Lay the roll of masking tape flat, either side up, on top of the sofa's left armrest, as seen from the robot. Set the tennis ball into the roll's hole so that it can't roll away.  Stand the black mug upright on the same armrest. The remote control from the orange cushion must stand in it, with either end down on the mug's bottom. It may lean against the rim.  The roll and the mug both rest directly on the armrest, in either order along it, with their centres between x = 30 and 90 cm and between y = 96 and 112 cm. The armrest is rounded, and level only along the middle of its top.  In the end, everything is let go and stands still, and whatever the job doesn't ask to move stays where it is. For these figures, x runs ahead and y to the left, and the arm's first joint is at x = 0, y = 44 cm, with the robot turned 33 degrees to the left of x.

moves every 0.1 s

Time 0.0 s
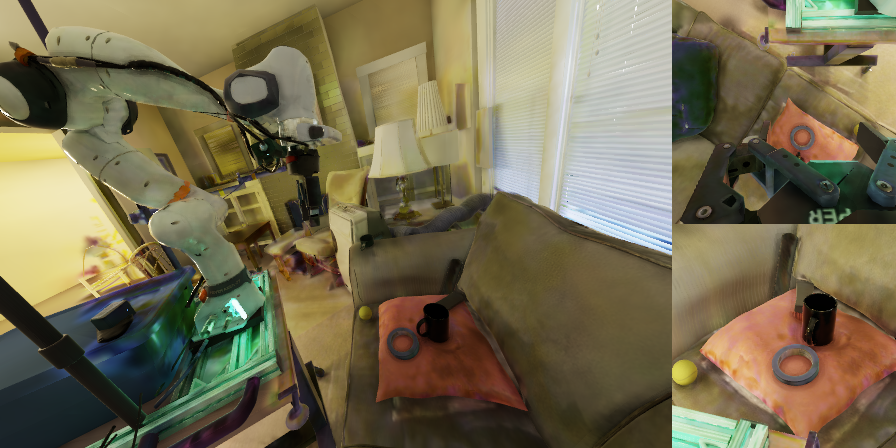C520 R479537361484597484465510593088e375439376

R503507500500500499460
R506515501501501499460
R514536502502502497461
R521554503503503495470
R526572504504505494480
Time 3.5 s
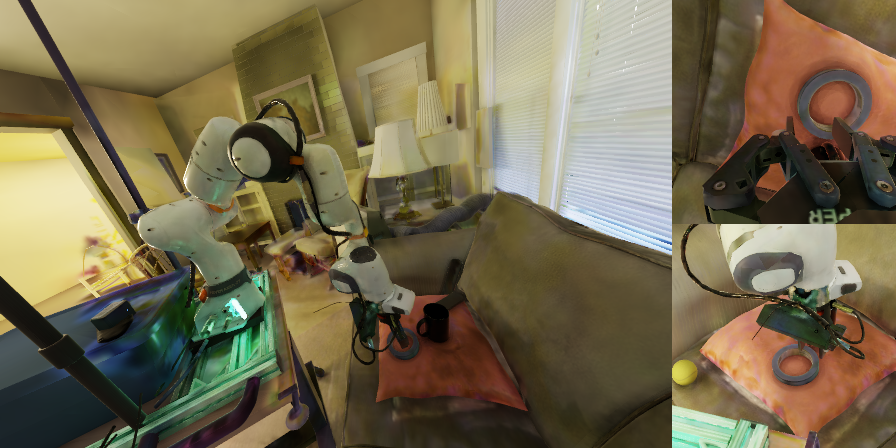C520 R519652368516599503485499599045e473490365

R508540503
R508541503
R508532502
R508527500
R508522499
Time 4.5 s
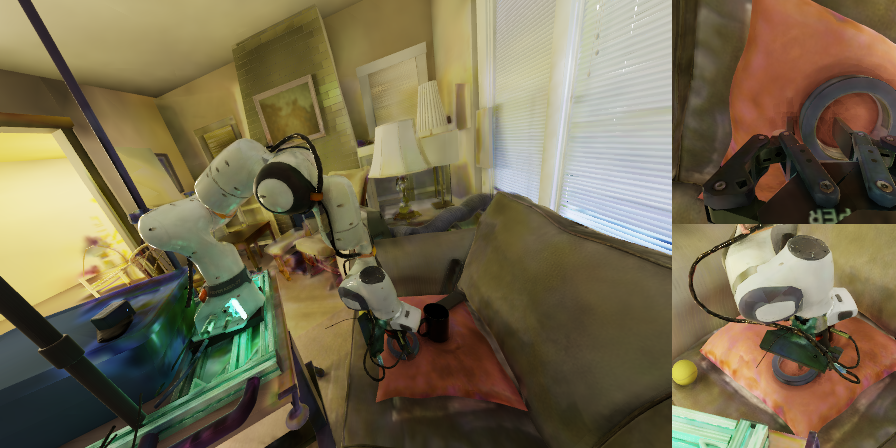C520 R522670370516599503485499599045e477507366

R503510498
R502511498
R502509498
R501506498
R501503497
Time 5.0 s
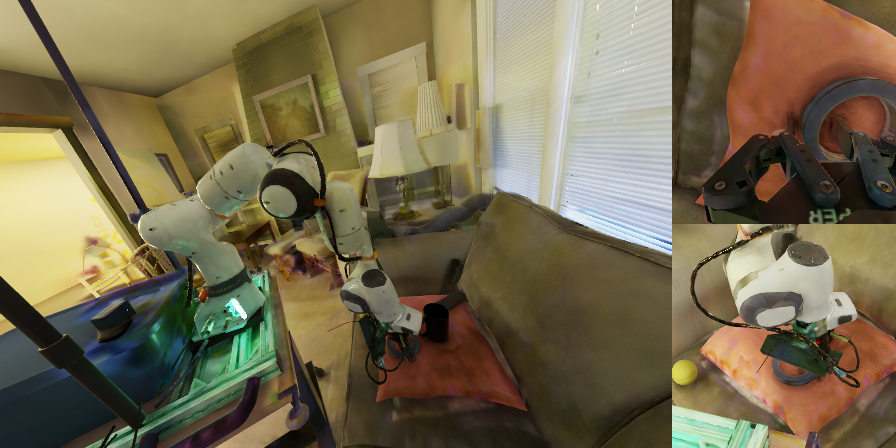C520 R523673370516599503485500599045e478510367

R501501497
R500500498
R500500498
hold
R499500500499501501460
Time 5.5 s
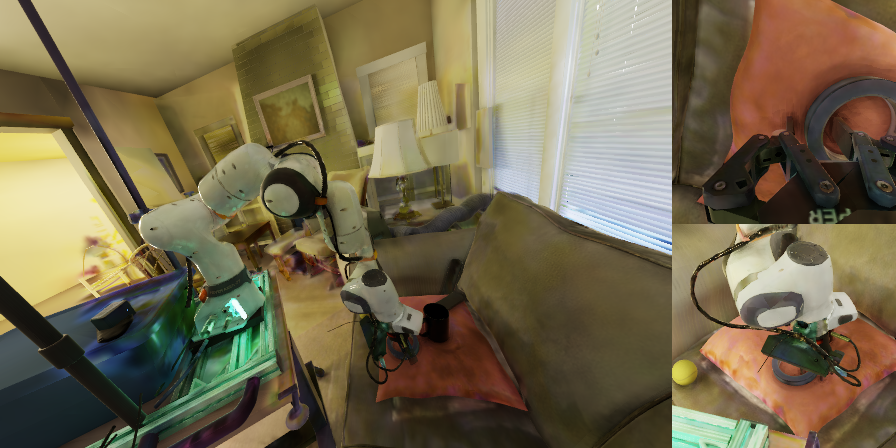C520 R523673369516599501484502599044e478510368

R499500501500501501460
R499499500501501501460
R499499500501501501467
R499499499501500500477
R499499500501500500483
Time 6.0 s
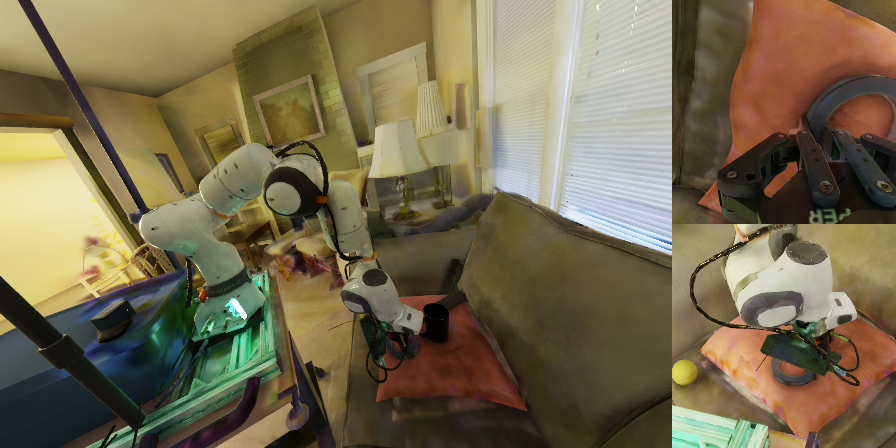C520 R523673369515599501485502599017e478510369

R499499500501500500483
R499499500501500500483
hold
hold
hold
R500498502
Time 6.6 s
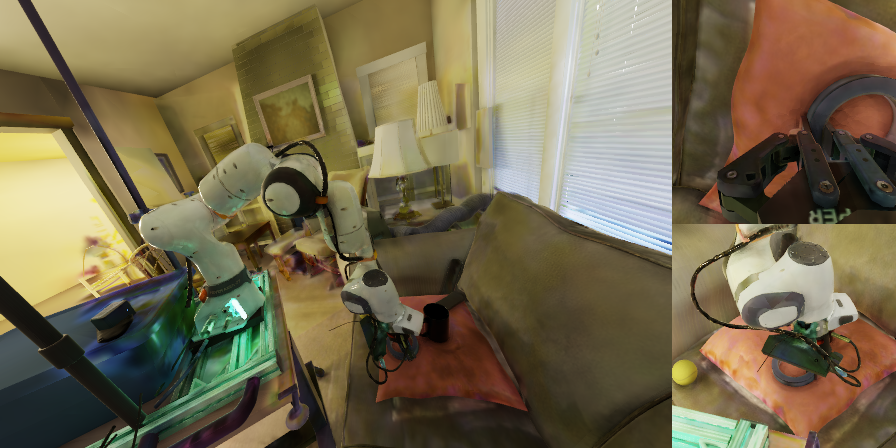C520 R523673369515599501485501599017e478510369

R500498502
R500499502
R499499502
R499499502
R499499502
hold
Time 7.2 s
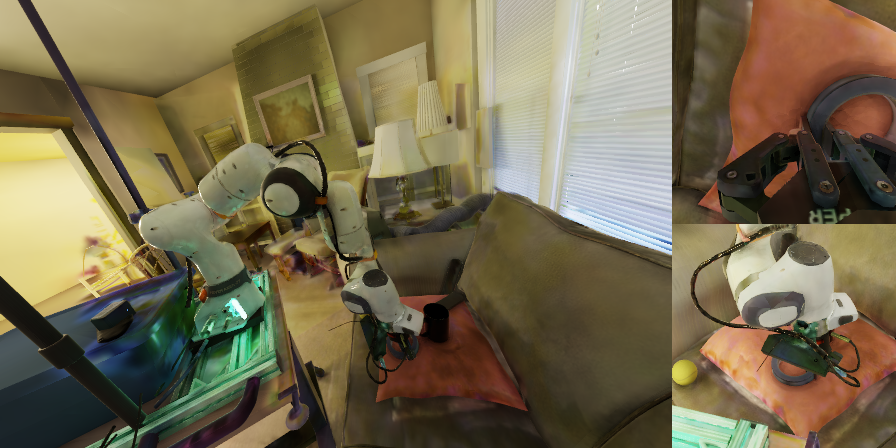C520 R523673369515599501486501599017e478510368

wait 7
R501499499
R501499498
R501499499
hold
hold
hold
R498492498
R495483498
R489459497
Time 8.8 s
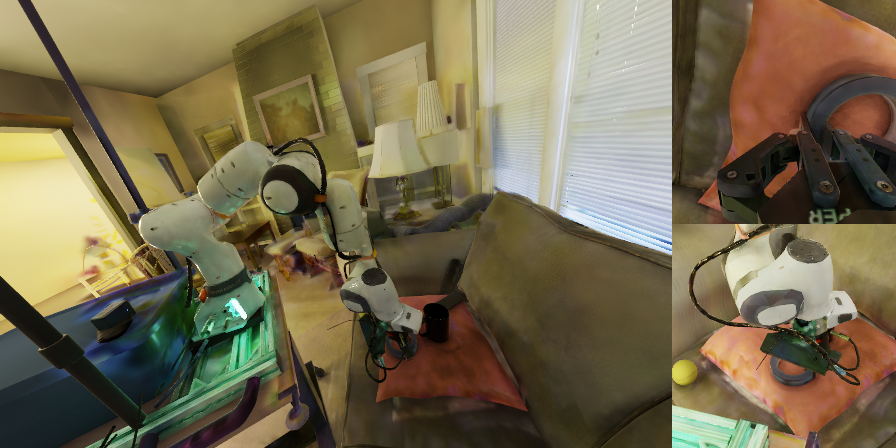C520 R522671369515599501485501599017e478506369

R484438496499500501490
R484421508499499502490
R484410521500499503490
R492419547500499504490
R500431569500500505490
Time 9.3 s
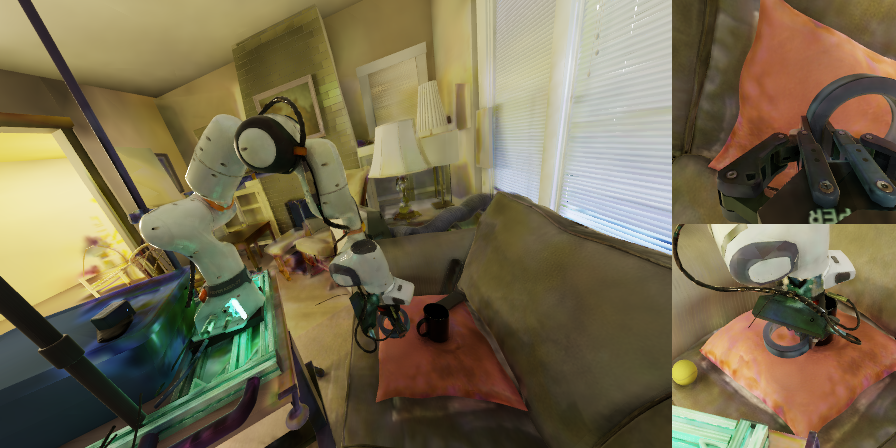C520 R520646374514599502481501598017e472485375

R509448584499501505490
R516460591498502505490
R520468591498502504490
R525472588498502503490
R530474585499503503490
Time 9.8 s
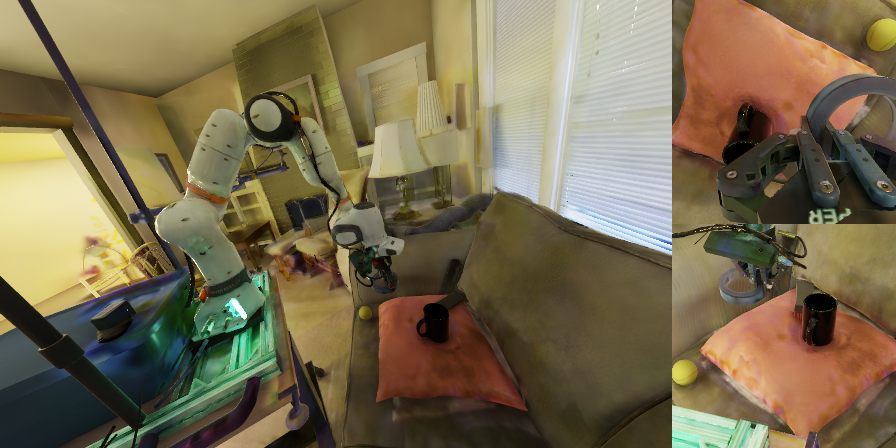C520 R524631408508600501478501598017e463472405

R534475584499503502490
R535475584499502502490
R536476585498502502490
R535477587498501503490
R536479589497501503490
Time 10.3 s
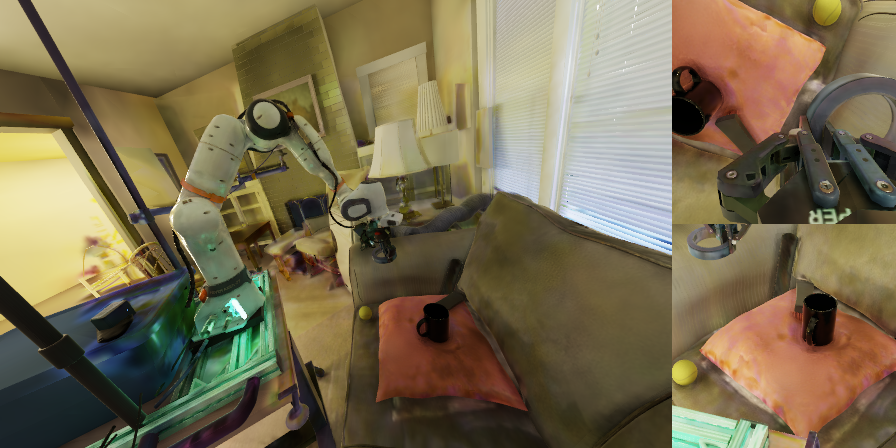C520 R533620440505600501477500597017e454471422

R536486590497501502490
R537493592497501502490
R535503593496501502490
R535510595496500501490
R533517592496500501490
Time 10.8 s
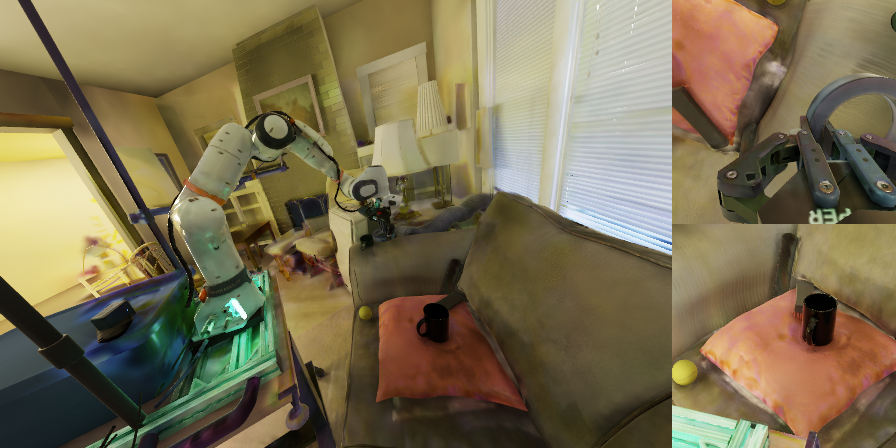C520 R541613472500600501476499597017e453480432

R531523590496500501490
R526533575497500500490
R523540562
R516548542
R512552527
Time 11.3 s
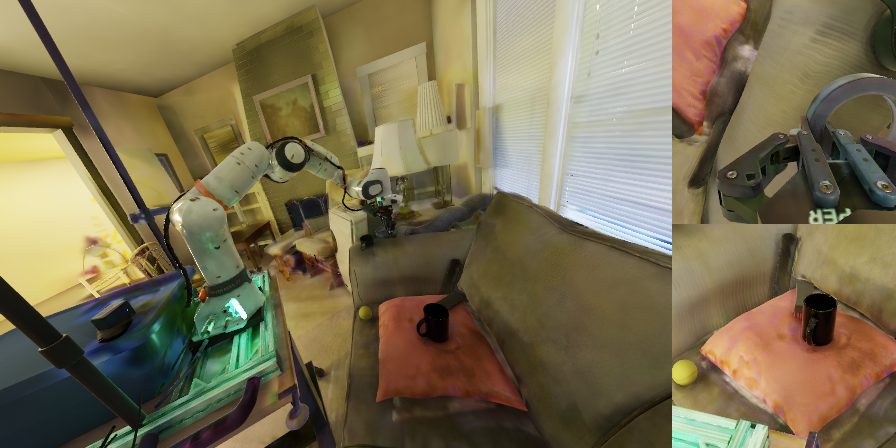C520 R547622493499600499475501597017e457500438

R508545518
R506536514
R505527513
R504522514
R502519514
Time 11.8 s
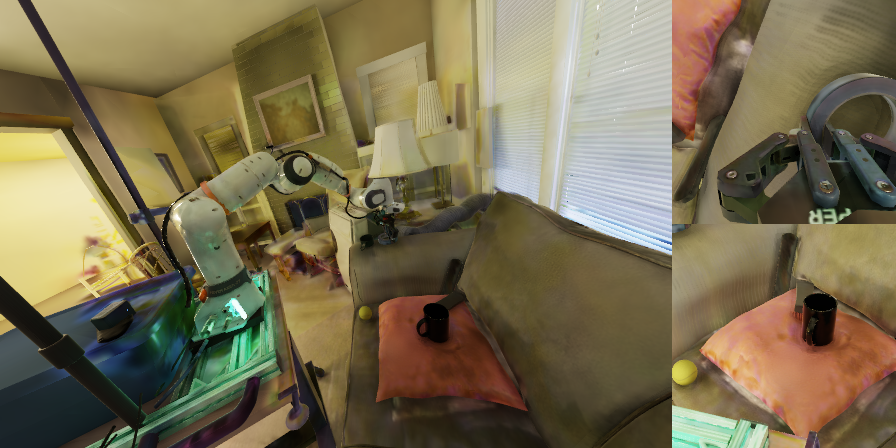C520 R549632494500600498475502597017e459511439

R501519513
R500516513
R499512512
R499509512
R498507511
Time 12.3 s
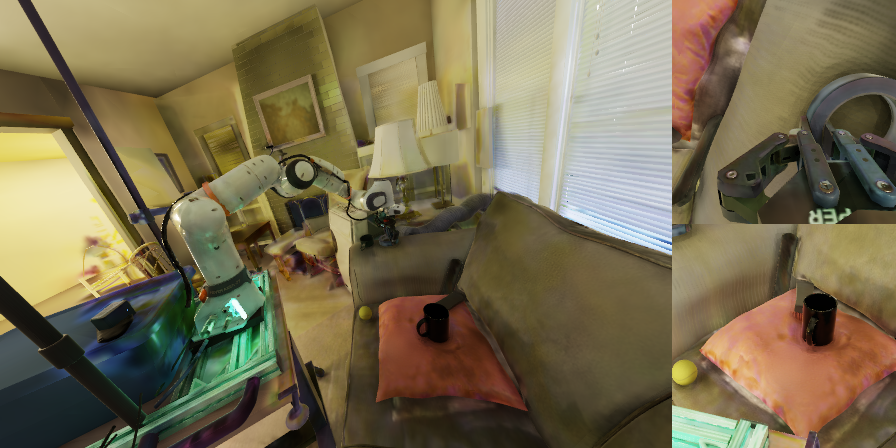C520 R550635494500600498475502597017e459515438

R498507511
R497507511
R499506511
R502502510
R504498508
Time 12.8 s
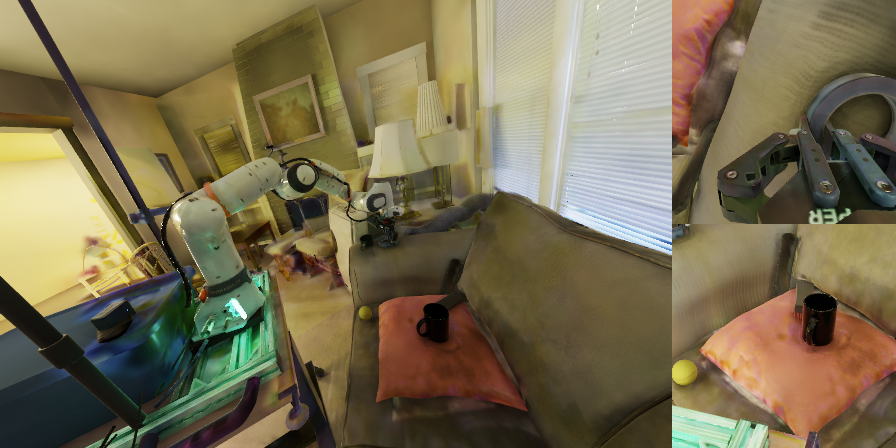C520 R549637496499600498476502597017e459517438

R503498506
R502498503
R501498501
R500498499
R499498499
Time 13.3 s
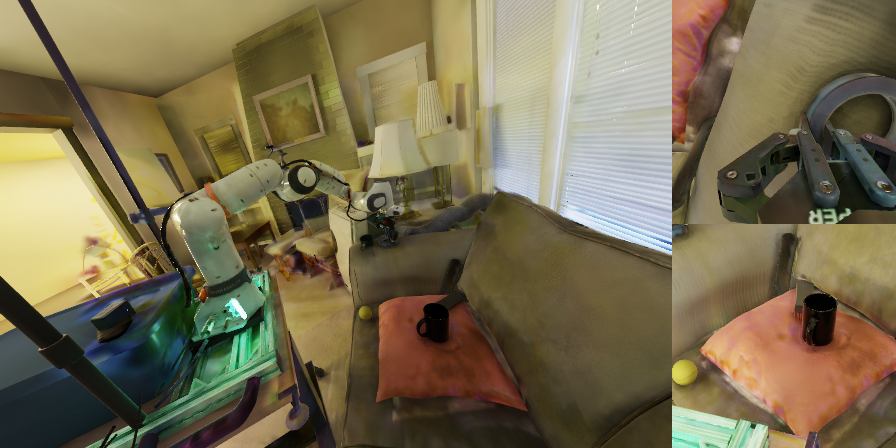C520 R550637497500600498476502597017e459519438

R499498499
R499498499
R499498499
R499498499
R499498499
R499498499
R499498499
R499498499
R499498499
R498499499
R498499499
R498502498
R498505498
R498508499
R499509500
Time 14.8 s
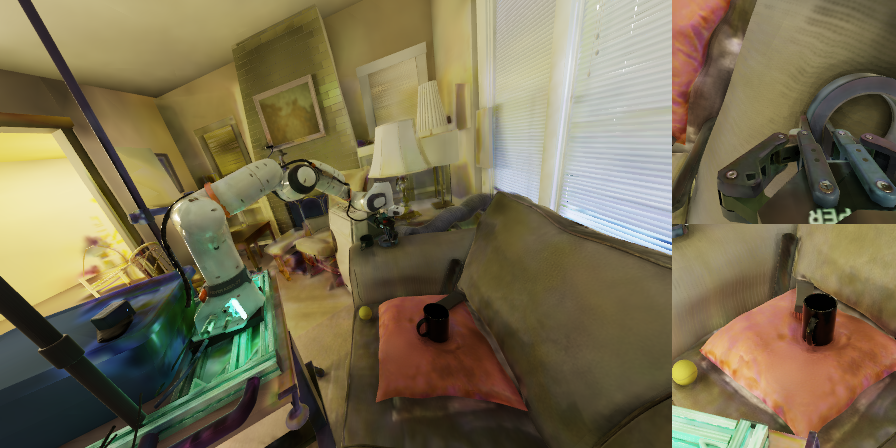C520 R549637497500600498476502597017e459519438

R499511500
R500513500
R500500500
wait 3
R500500500500500500523
R500500500500500500523
R500500500500500500523
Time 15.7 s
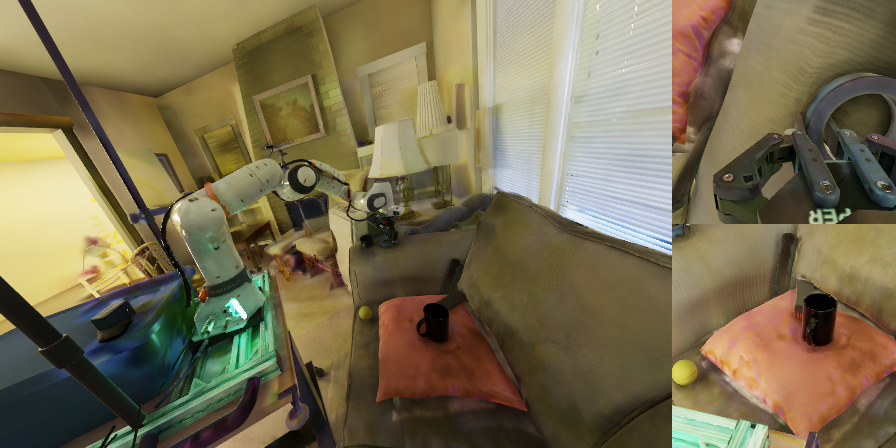C520 R549637497500600498476502597029e460518438

R499500500500500500515
R499491500500500500506
R499483499
R491463492500500500520
R482446484500500500520
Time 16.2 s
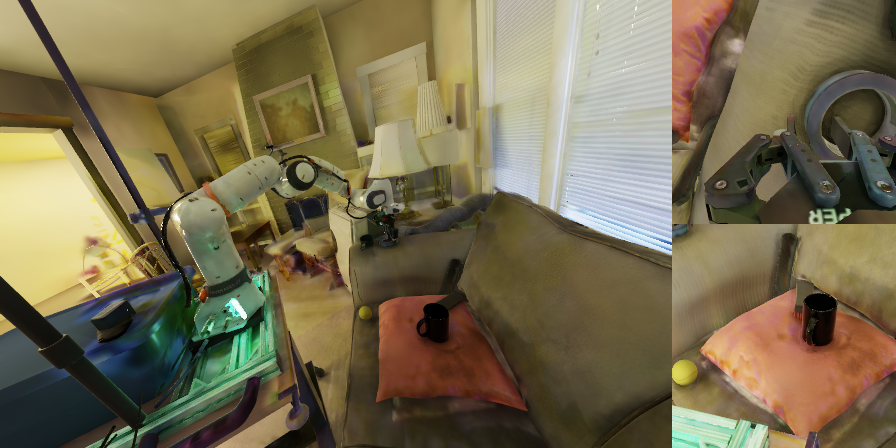C520 R549632496500600498477502597048e459513438

R462456467500500500517
R461470469500499500507
R442491451
R429510436
R424514428
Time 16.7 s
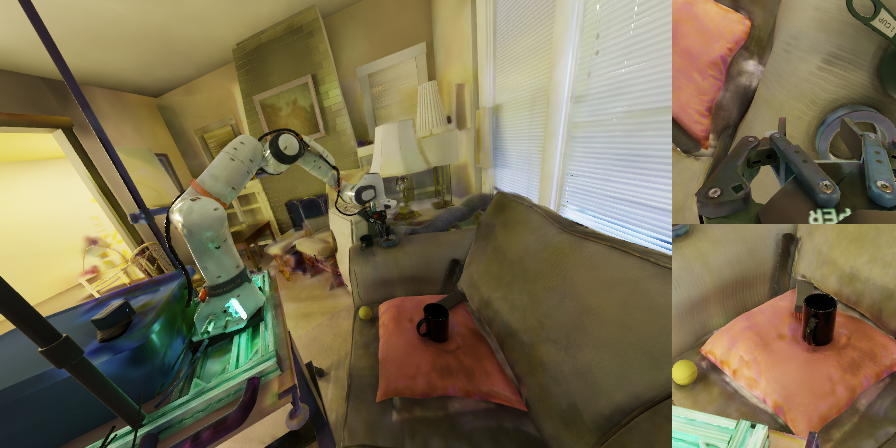C520 R536624485500600498477501597059e453489438

R420517425500500500529
R419518425501500500529
R425526430501500499526
R433533437502501499517
R445546446502501498508
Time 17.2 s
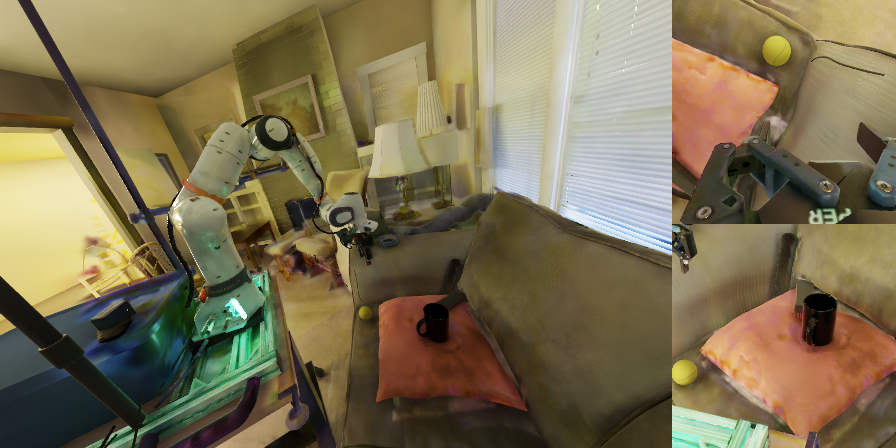C520 R505636461498600498476502597088e450478434

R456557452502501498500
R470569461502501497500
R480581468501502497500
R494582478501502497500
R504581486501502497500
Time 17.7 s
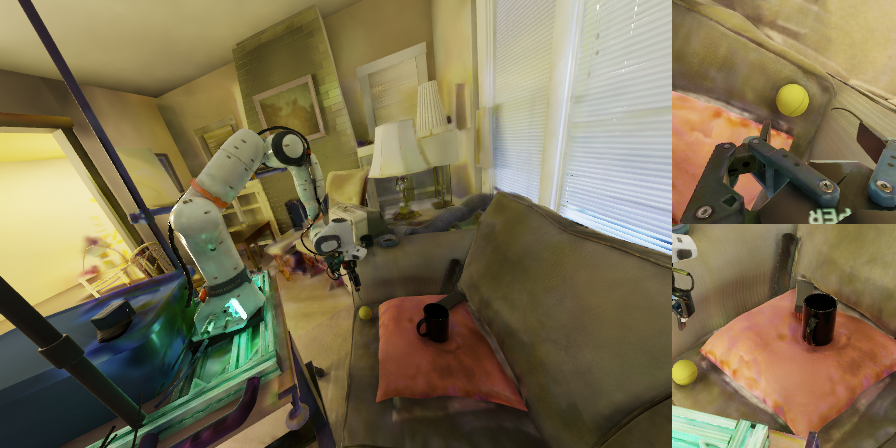C520 R487658447496600498475501597088e459489432

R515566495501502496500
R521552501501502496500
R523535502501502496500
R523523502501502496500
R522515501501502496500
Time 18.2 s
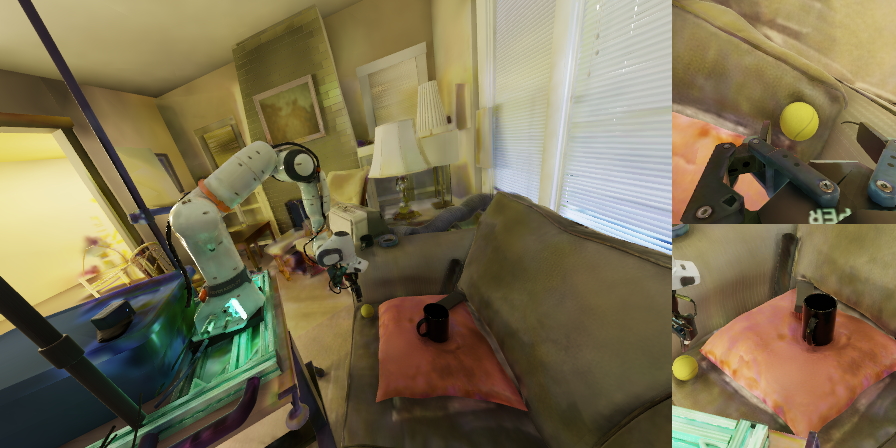C520 R486670447497600498475501597088e463502432

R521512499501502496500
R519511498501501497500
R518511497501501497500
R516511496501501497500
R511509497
